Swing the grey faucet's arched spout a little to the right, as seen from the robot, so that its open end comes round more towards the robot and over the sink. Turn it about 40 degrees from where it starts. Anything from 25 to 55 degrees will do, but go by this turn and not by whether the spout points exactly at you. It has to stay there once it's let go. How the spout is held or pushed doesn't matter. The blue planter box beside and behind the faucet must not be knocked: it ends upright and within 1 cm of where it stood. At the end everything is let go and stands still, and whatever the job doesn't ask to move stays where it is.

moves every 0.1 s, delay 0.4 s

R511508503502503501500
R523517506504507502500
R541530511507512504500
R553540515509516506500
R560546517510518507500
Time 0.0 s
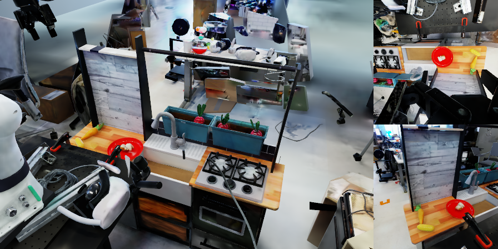C536 R379581485521598497410521539089e352516368

R561549518510519507500
R559549519510519507500
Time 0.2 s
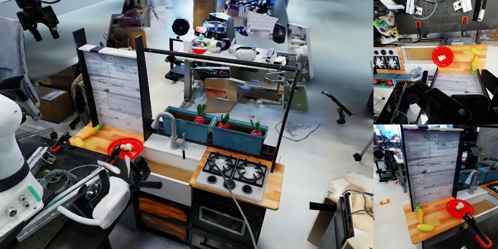C536 R382583485521598498411520542089e352516369

R557549520511519507500
R556548521511519507500
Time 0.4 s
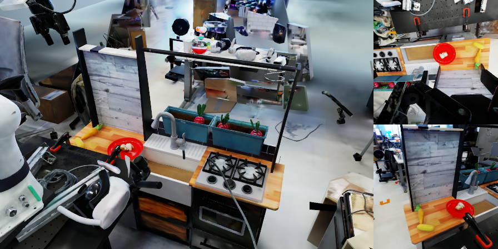C536 R388587487519598500413517547089e353515370

R556548522511520508500
R556548522511520508500
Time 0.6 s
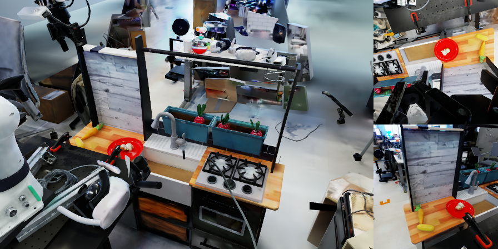C536 R401596490515599504419510557089e355514374

R557549523511520508500
R558550524511520507500
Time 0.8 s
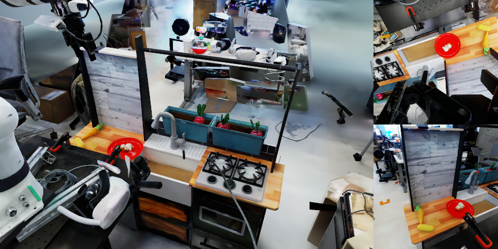C536 R410603492513599508424505565089e357513379

R558551525511520507500
R558551526510519507500
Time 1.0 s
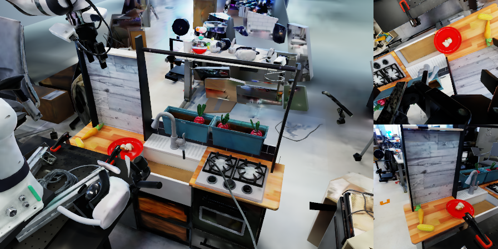C536 R419611495510599512431498572089e361512385

R559551528510519507500
R560552530510518506500
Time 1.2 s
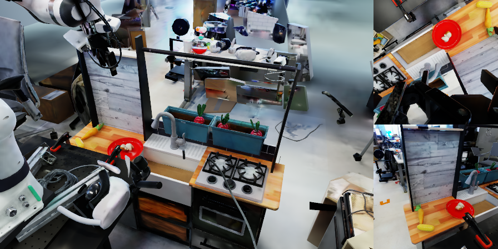C536 R427618497508598517438492578089e366511391

R561554532511517506500
R560557533511517506500
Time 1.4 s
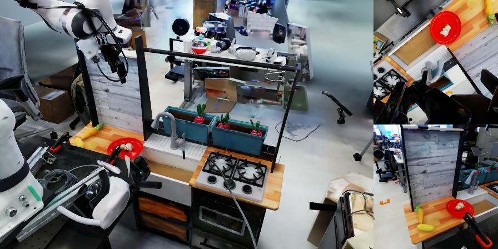C536 R433624499507598520445487582089e371511396

R558559533510517506500
R551557534510515505500
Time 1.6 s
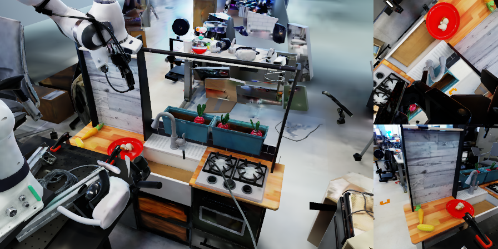C536 R443634502505597526457479588089e378513406

R543554534509514504500
R531544532508511503500
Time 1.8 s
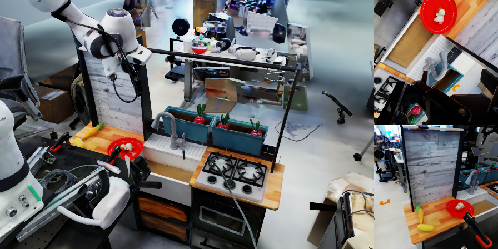C536 R451642505504595530467473590089e385516413

R523535528507509502500
R515519522505505501500
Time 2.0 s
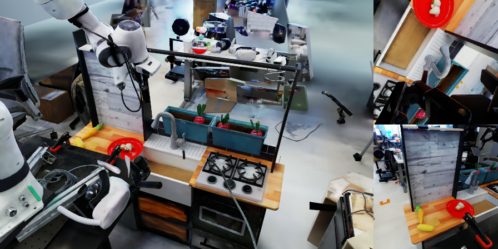C536 R457648507504594533474469591089e390519419

R511507516504503500500
R509499511503501499500
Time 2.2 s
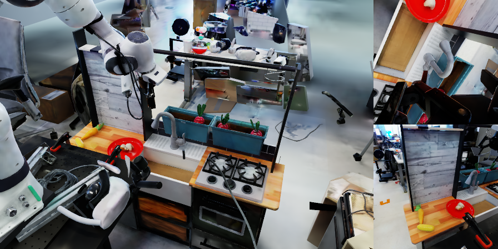C536 R463657511504593537482465592089e397524426

R507495508503501499500
R506495506
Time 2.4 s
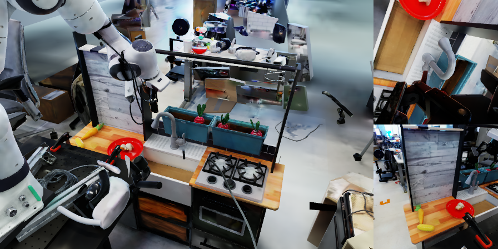C536 R466665514505592539489462592089e403529430

R505496505
R504498504
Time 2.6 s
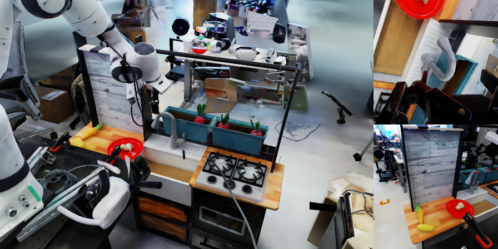C536 R467666516505592540490461592089e405531432

R503499502
R502501501
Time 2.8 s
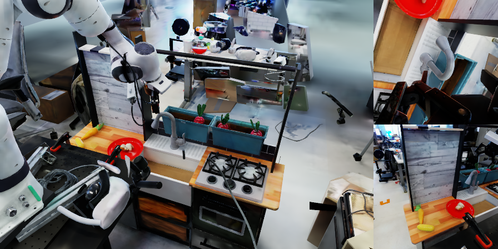C536 R467666517505591540490460591089e405531432

hold
hold
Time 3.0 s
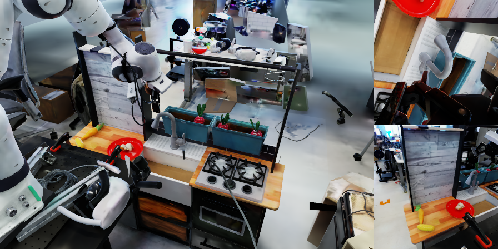C536 R468665517505591541491459591089e405531432

hold
hold
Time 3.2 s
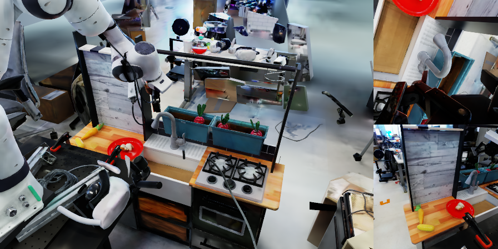C536 R468665517506591542490459591089e405531432

hold
hold
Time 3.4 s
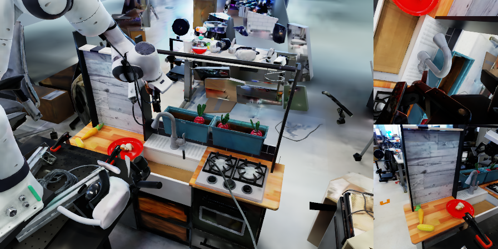C536 R468665518506591542490459591089e405532432

R500512506
R500526512
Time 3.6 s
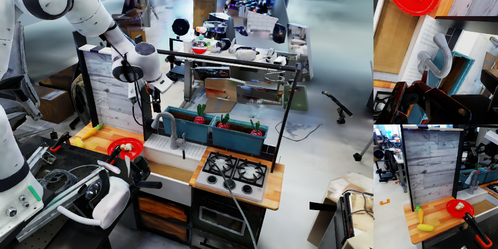C536 R468666518506591542490459591089e406532432

R500535517
R501539518
R503535517
R504526514
R504519512
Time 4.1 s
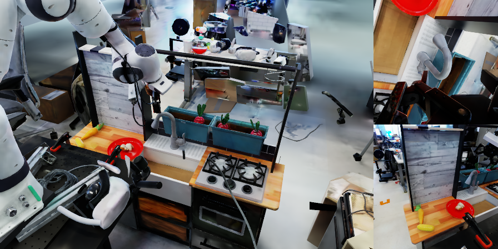C536 R468667519506591542490459591089e406533433

R504514510
R503511509
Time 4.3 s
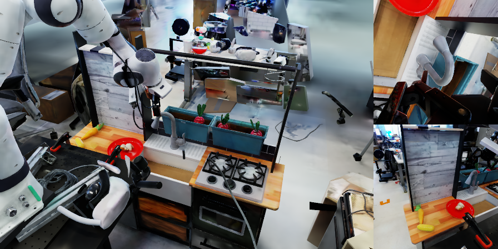C536 R467673521505591542490459591089e409537436

R503510508
R502510507
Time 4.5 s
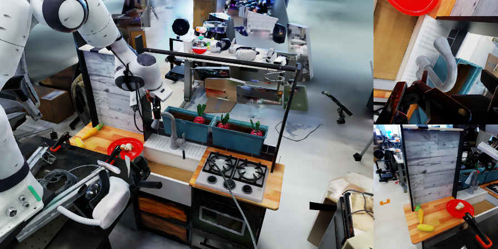C536 R468679523505591541490459591089e411541438

R501507505
R501507505
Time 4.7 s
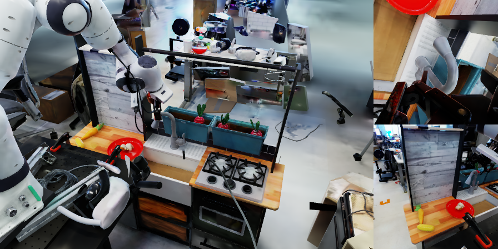C536 R468681524505591542491459591089e412543440

R501507505
R501506505
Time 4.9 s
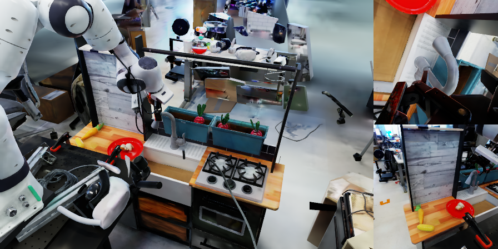C536 R468682525505591542491459591089e413545440

R501504504500499499460
R500503503500499499460
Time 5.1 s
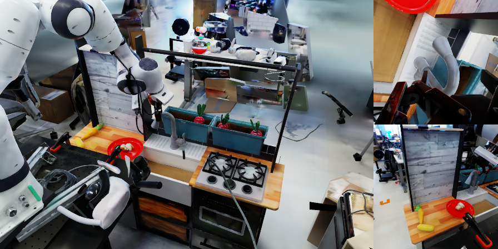C536 R469683526505591542491459591089e414546441

R500501502500499499460
R500500501500499500460
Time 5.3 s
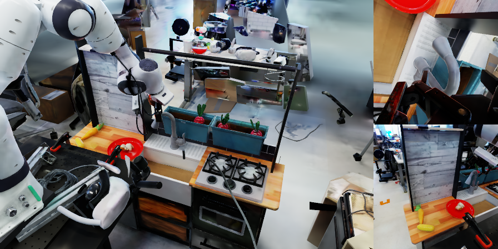C536 R469684526505591542491459591089e414546441

R500500501500500500460
R500500501500500500460
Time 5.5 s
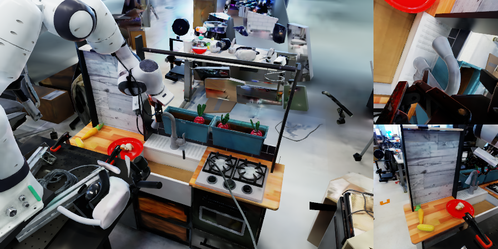C536 R469685526505591542491459591086e414547442

R500500501500500500460
R500500500500500500461
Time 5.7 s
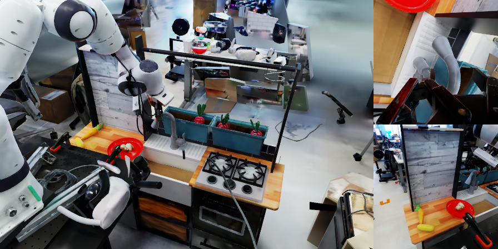C536 R469685527506591542490459591062e414547442

R499500500500500500471
R499500500500500500479
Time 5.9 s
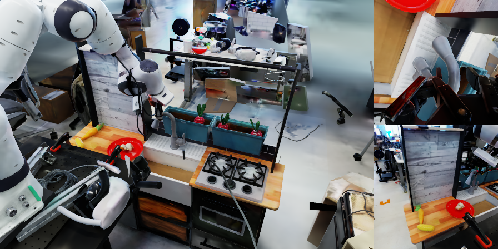C536 R469685527506591542490459591048e414547442

R499500500500500500479
R499500500500500500479
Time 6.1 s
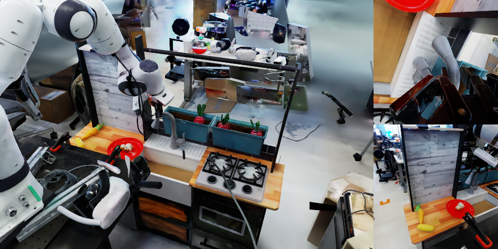C536 R469685527506591542490459591030e414547442

hold
hold
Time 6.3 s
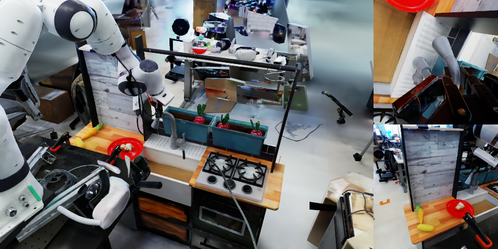C536 R469685527506591542490459590022e415547442

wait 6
R499500498500495500490
R499500496499491500490
R498500492499483500490
R498500489499476500490
R499500486499471500490
R499500485499470500490
R501500486499470500490
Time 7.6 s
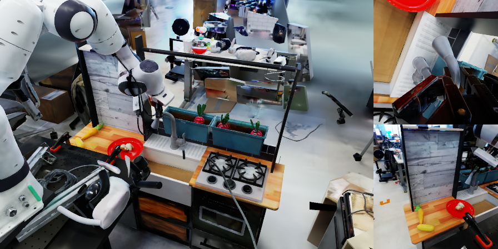C536 R469685527505591542488459590022e415547442

R501500487499471500490
R501500490499478500490
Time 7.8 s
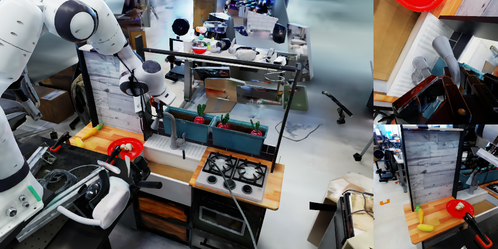C536 R469685525501591542478459588022e416547440

R501500491499480500490
R502500492499480500490
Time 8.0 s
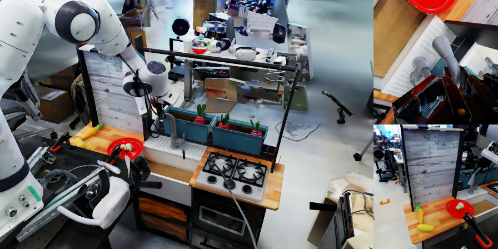C536 R469685523495591542465459584022e419547437

R502500492498480500490
R502500492498480501490
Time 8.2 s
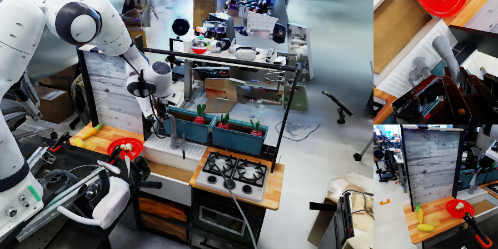C536 R469685521490591541454460579022e420547435

R502500493498481501490
R501500495498486501490
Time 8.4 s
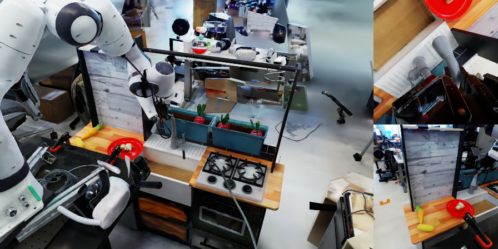C536 R469685520487591540447460575022e421547434

R500500498499490501490
R500500499499494501490
